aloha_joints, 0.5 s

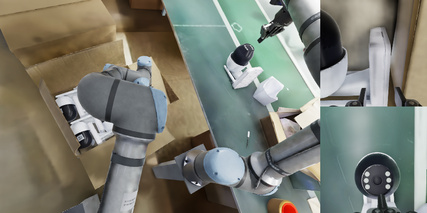R joints -128 -110 -78 -82 90 -28, 413 -769 238, 0 1 -100, -18 -98 -1, 0. L joints -123 -159 -69 -58 77 -41, 462 -260 -256, -35 -4 -94, 16 -99 -2, 42. Camera 123 54 727, 25 -36 -90, -41 -88 24
[-2.150, -2.776, -1.212, -1.011, 1.342, -0.719, 0.48, -2.235, -1.914, -1.369, -1.435, 1.575, -0.488, 0.00]

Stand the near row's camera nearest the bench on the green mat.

[-2.147, -2.836, -1.189, -0.971, 1.330, -0.720, 0.48, -2.235, -1.914, -1.369, -1.435, 1.575, -0.488, 0.00]
